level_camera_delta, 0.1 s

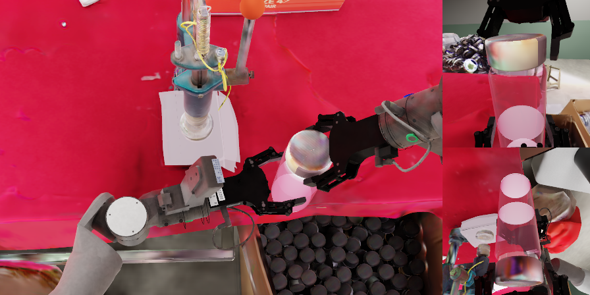R 178 740 257, -55 84 2, -9 -4 -100, 70. L 164 842 253, 97 0 24, 24 0 -97, 70. Camera 943, 6 94 34, 100 -6 0

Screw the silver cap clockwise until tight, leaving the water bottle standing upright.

R497496503500489484501 L500500500500500500459
